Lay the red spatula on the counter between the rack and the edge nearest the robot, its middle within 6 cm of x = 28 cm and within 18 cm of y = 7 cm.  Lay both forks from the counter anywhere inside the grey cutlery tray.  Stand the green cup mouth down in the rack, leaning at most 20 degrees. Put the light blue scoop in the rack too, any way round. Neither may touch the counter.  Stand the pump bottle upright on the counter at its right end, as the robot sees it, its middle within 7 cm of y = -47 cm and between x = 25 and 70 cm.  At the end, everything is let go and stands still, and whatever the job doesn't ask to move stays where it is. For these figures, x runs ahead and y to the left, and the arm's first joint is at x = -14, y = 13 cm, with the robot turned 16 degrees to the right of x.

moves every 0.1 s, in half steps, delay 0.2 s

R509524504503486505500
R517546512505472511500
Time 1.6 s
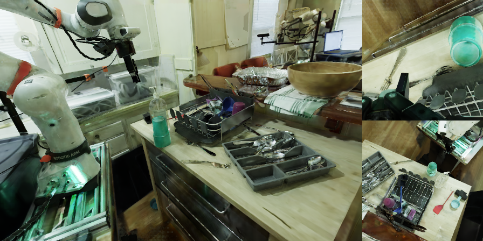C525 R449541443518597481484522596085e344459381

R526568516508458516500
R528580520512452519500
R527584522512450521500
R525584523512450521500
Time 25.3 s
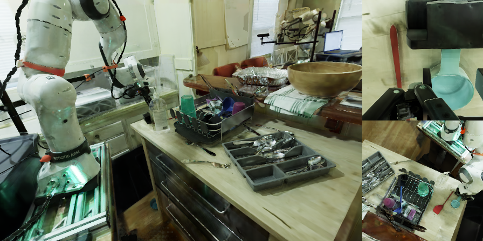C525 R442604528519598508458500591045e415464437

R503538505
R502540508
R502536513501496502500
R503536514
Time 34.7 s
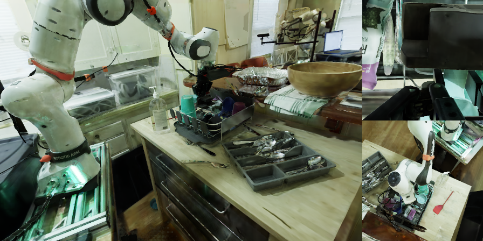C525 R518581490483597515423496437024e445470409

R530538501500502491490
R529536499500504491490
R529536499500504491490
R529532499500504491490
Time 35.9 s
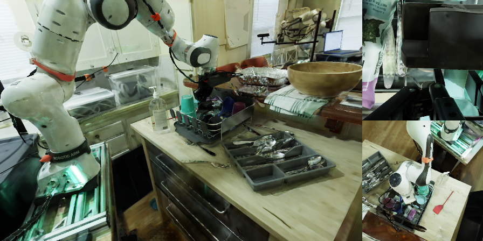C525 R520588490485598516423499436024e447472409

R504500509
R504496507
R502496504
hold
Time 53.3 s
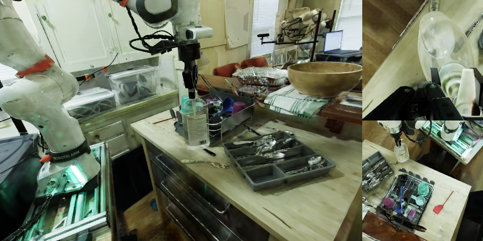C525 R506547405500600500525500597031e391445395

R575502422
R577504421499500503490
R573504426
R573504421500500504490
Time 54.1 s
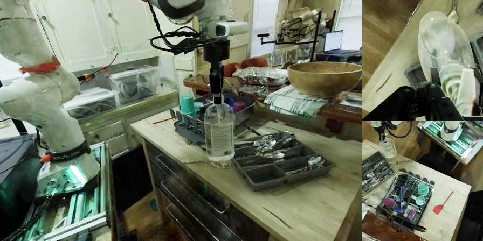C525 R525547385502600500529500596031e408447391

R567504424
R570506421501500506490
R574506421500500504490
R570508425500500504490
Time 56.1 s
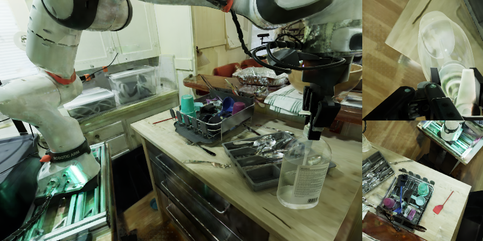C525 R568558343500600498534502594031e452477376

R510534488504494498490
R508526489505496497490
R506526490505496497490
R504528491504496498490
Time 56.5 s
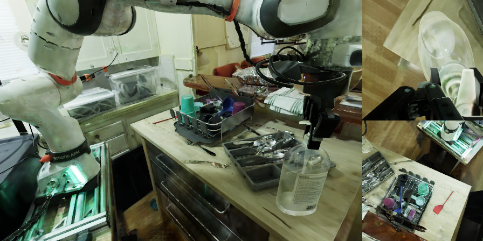C525 R569563343499600498533502594031e454480375

R504532491504496498490
R503534492504496498490
R501534493504496498490
R500528491504496500490
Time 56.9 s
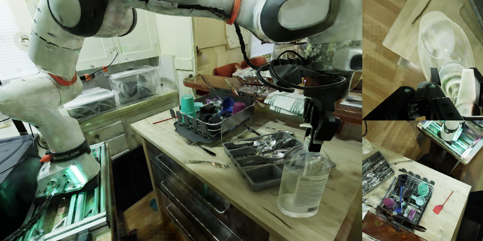C525 R570565343499600498533502594031e454481375

R498522492504496500490
R498518492504496500490
R498514492504496500490
R498514492504496498490
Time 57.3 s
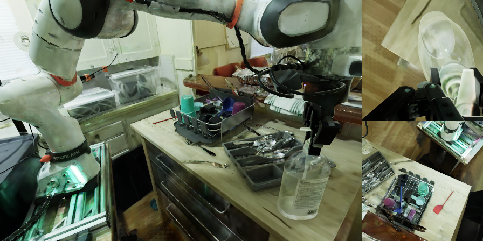C525 R570567343499600498533502594031e455482375

R498514492504496498490
R499514494
R498512496
R500506500
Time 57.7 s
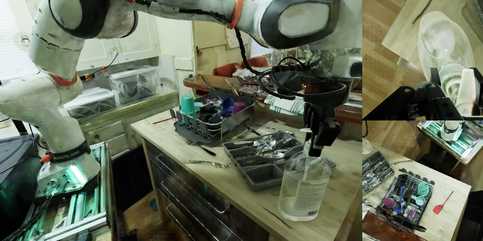C525 R570568342499600498532502595031e455482375

hold
R501500506
R501500506
R500500504
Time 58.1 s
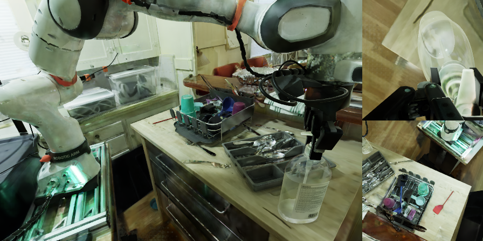C525 R570569341500600499532501595031e455482374

R500500504
R500500504
R500500504
R500500504
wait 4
R498500501501500502540
R498500501501500502540
R498500501501500502540
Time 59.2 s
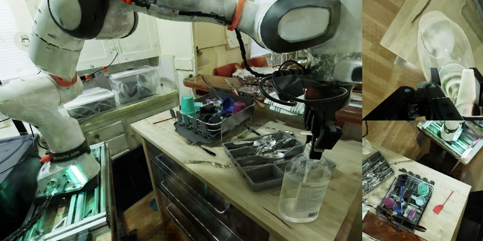C525 R570569342500600500531500595031e455482374

R497500499501500502533
R496500496501502502524
R497500495501502502514
R497500495501502502505
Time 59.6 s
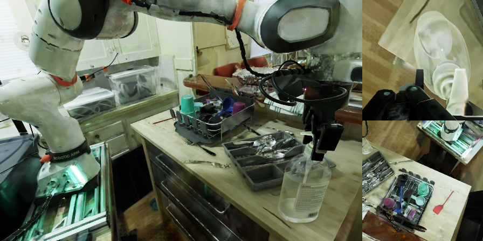C525 R570569343500600500531500595062e455482374

R497500495
hold
hold
hold
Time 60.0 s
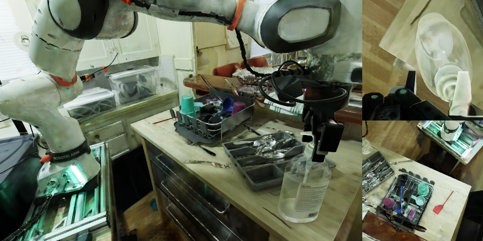C525 R569569342499600500532500595072e455482374

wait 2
R504498500
R478486509
R453472517
R436466523
R416458533
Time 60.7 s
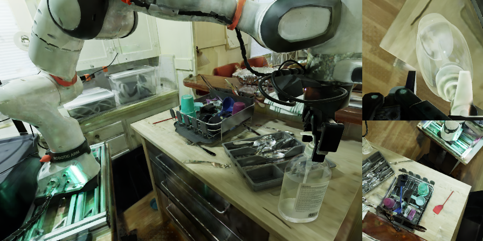C525 R569568342499600501532500595072e454481374

R402458542
R404464545
R404480559
R406496571
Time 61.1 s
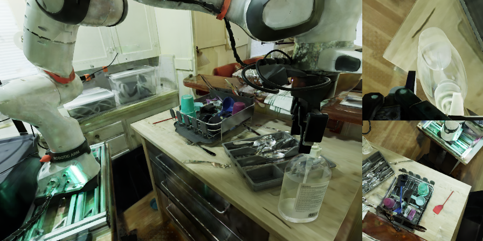C525 R562564344498600501532500595072e449474376

R413506572
R415520576497500495460
R418530577496500496460
R423532570496500496460
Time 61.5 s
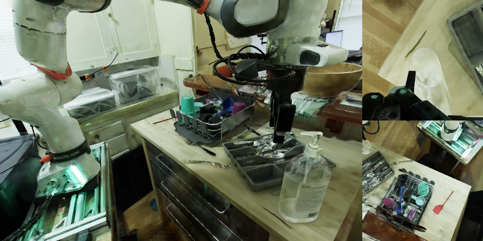C525 R551562353498600502532499595071e439464380

R425540569496498496467
R427544565496498496477
R432542556496498496487
R433544558496500496500
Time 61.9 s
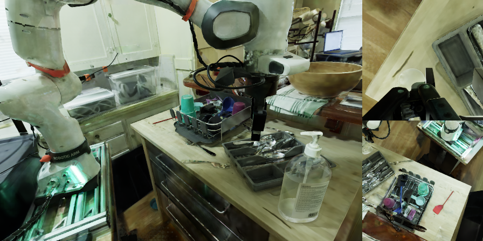C525 R543567363498600502532499595035e434459383

R431546559496500496500
R436542556496500496500
R434544560496498496500
R434544560495498494500
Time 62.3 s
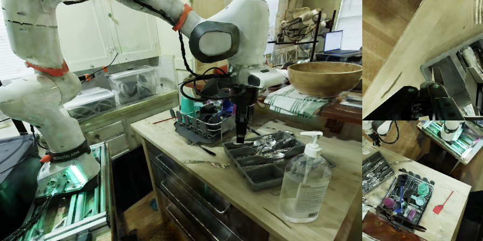C525 R537574371498600502532498595026e431457385

R436542556495498494500
R435542557495498494500
R433544558494498496500
R436540552494498496500
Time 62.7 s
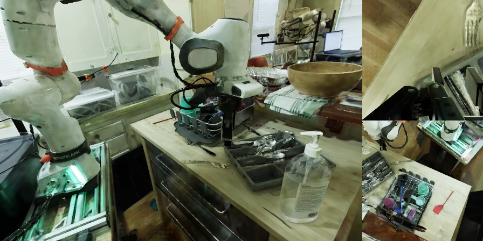C525 R529582381498600503533498595026e428455388

R437544554493498495500
R439546553495496494500
R442544549495496494500
R444552548495496494500
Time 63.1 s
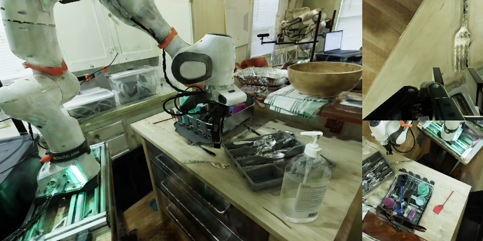C525 R522590390497600503533499594026e428455390

R450554543495498494500
R455556540495498494500
R467544528496496496500
R474542524496496496500
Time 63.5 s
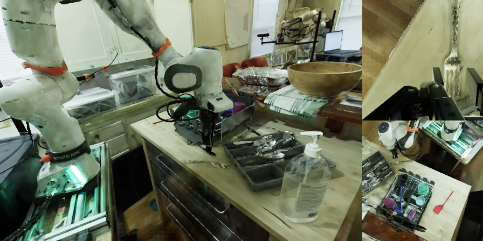C525 R517597396498600502533499594026e428455392

R480538519496496496500
R482536518496496496500
R483532515496496496500
R485528514496496496500
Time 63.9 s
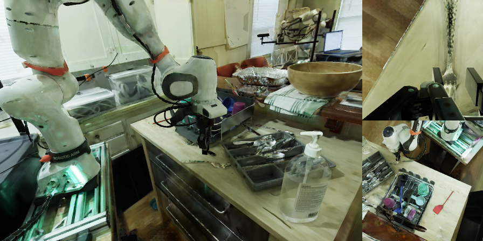C525 R513603400498600502533499594026e430456393

R486524512497496495500
R486520512497496495500
R485520510497496495500
R485518510496496496500
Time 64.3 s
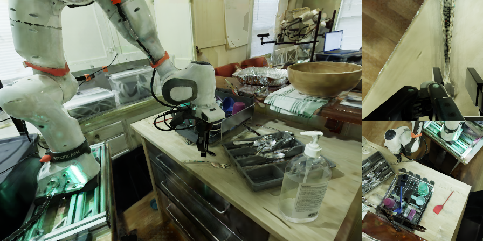C525 R512608402498600501533499594026e433458393

R485516510496496496500
R487510506496496496500
R488506504497496495500
R489502501497496495500
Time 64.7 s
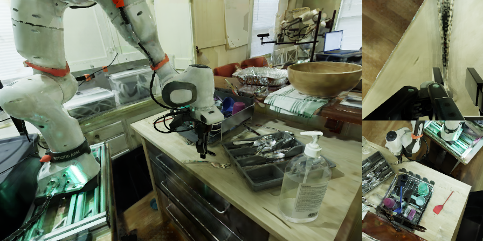C525 R511610404498600501533500594026e435459394

R491500500497496495500
R488500499497496495500
R488500499498496496500
R488500499
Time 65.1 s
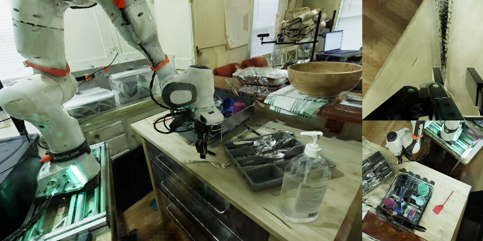C525 R511611404498600501533499594026e435459394

R491498500
R496494500
R497492499
R499492498
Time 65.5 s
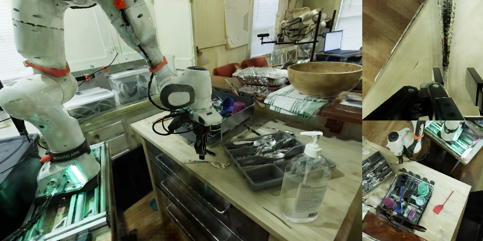C525 R510612404499600501532500595026e435459394

R499494498
hold
hold
hold
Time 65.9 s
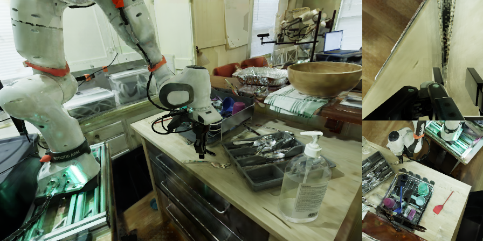C525 R510611404500600501531499595026e434459394

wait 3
R496516500
R493528499
R493538499
R496542500
R501540502
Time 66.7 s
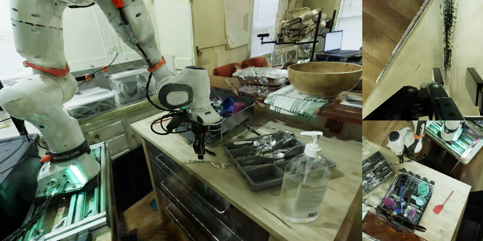C525 R509612404499600500532500595026e434459394

R503536501
R505532502
R505530502
R507528501
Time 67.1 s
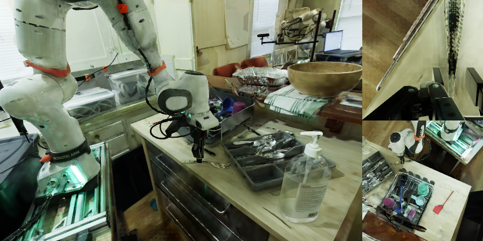C525 R507615404499600500532500595026e436460394

R507528501
R507522501
R508518503
R510514502
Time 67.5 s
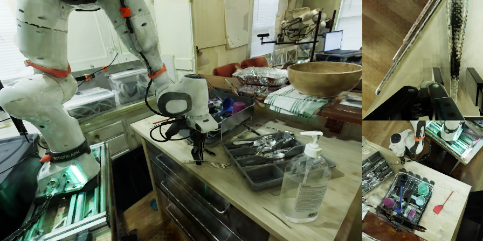C525 R507618404499600500532500595026e438462394

R510512502
R510510502
R510510502
R509510500
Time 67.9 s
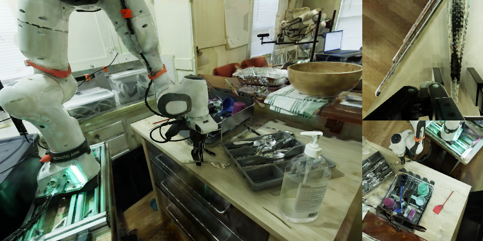C525 R507619404499600500532500595026e439462394

R507508501
R507506501
R507502501
R504500500
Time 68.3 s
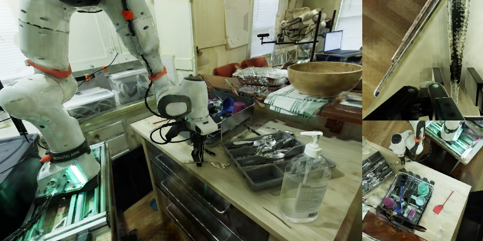C525 R507620404499600500532500595026e440463394

hold
hold
R500498500498498501474
R500498500498498501474
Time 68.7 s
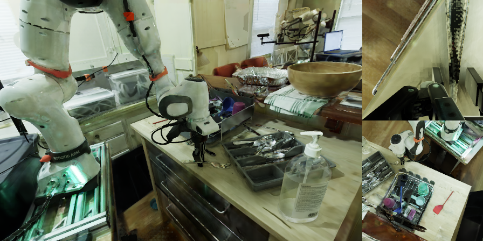C525 R508620404500600501532500595026e440463394

R498500501500500500477
R497500499500500500487
R497500499500500500491
R497500499500500500491
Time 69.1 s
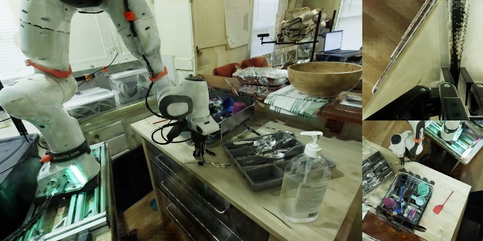C525 R508620404500600500531500595010e440463395

R497500499500500500491
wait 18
R490490503
R485482505
R481464507
R483446511
R489410510
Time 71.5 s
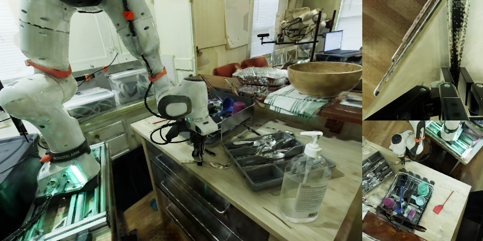C525 R507620404500600500531500595009e439463395

R492378511
R517366507500496500491
R538366505503492501491
R565402501503486501491
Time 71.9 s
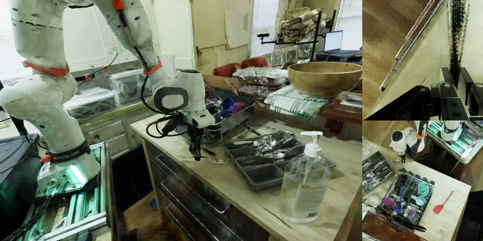C525 R505611403500600499531501595009e433458395

R588440497503484501491
R591472495504484503491
R601492492504484504491
R609502490504482504491
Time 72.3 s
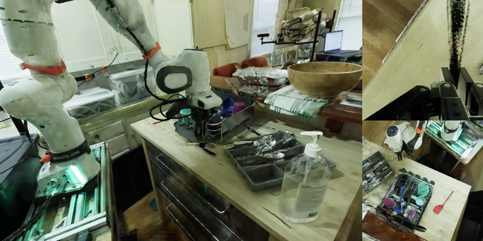C525 R512597403502600498526501597009e425454394

R606504494504482504491
R611504494504482504491
R615502494504482504491
R610500497504482503491
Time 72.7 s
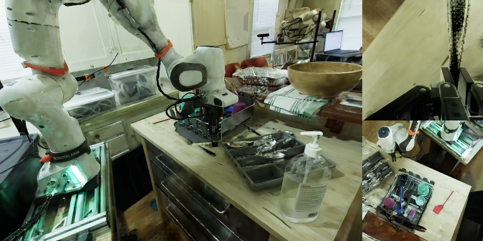C525 R524597400501600498518502598009e432457393

R614500495504482503491
R615502494504482503491
R608502493504482503491
R612502491504482503491
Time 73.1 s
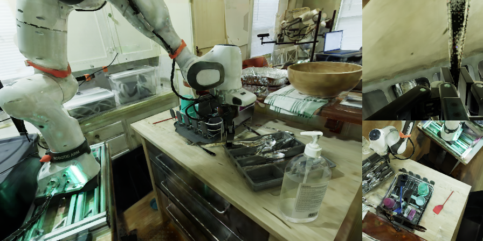C525 R537597398501600498511502599009e439463393

R615502490504480503491
R610500492504482503491
R614500490504482503491
R617502489504480503491
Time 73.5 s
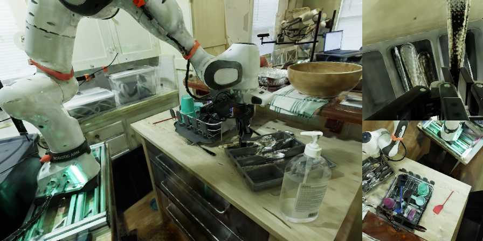C525 R549597396501600498503502600009e447469392

R611502489504482503491
R613512489504480503491
R615520488504480503491
R602522489505482502491
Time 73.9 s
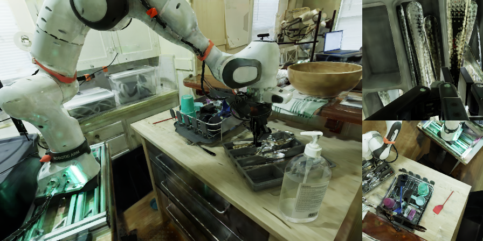C525 R562597394500600498495502600009e454478391

R583540492504488500491
R564550493504492500491
R547552495504494500491
R536536496505496502491
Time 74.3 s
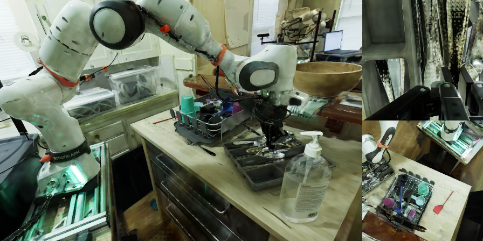C525 R573601393500600498488502599009e461489390

R528528497
R524520499
R520518499
R518516500
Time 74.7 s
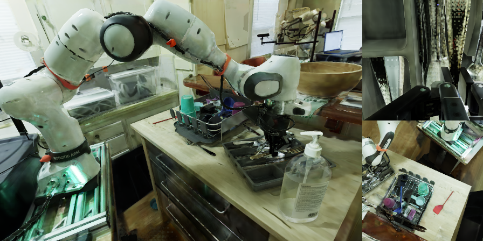C525 R576608393500600498487502599009e465496390

R518516500
R518516500
R518516500
R520514499
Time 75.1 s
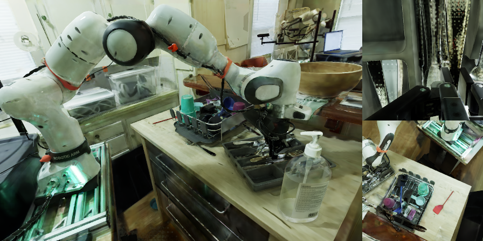C525 R576612393499600498487502599009e466498390

R520508499
R520502499
R520498499
R520496499
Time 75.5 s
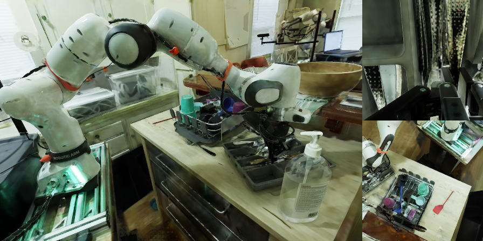C525 R575614393498600498487501599009e466500390

R520496499
R520498499
R517498498
R513500498
R506502499
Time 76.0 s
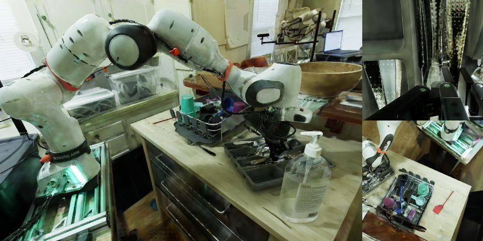C525 R577614393499600499486501599009e466501390

hold
R497500504
R495498503
R494498501
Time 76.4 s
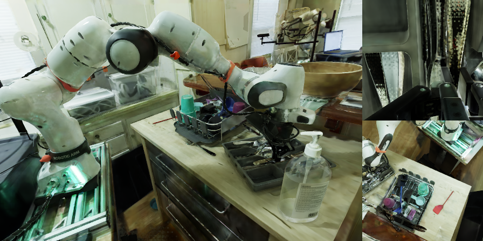C525 R579614392500600501486499599009e467503388

R496498500
R496498500
R497498499
hold
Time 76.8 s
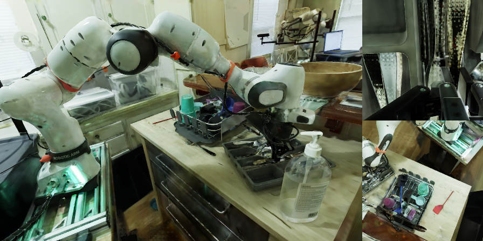C525 R578614393500600501486499599009e467503388

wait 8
R497498499497500499514
R497498499498500501513
R497498499498500501513
R496500497
hold
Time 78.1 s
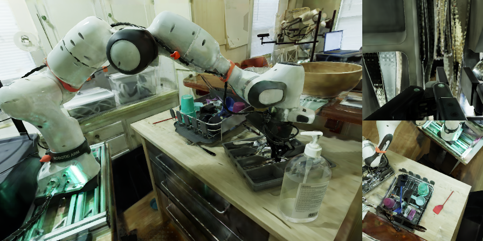C525 R578614393500600500485500599020e467503388

R497502499
hold
hold
hold
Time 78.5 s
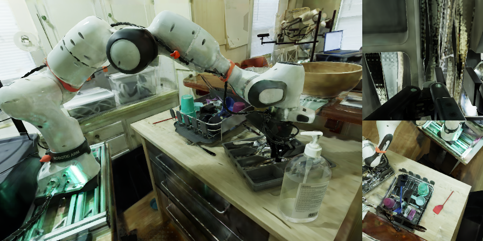C525 R578614393499600500485500599022e467502389

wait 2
R500460500502496499500
R500420500504488498500
R490390503507480496500
R477376507510474497500
R462406512514462497500
R450440516517454498500
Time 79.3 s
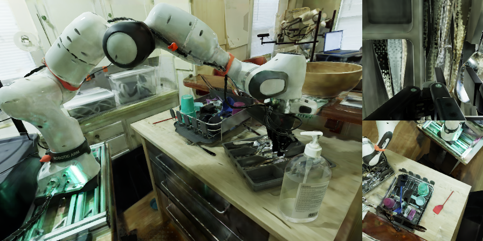C525 R579604392501600499481501598022e465498388

R439474521519448497500
R436494525521446494500
R436502529523446493500
R435500530522446491500
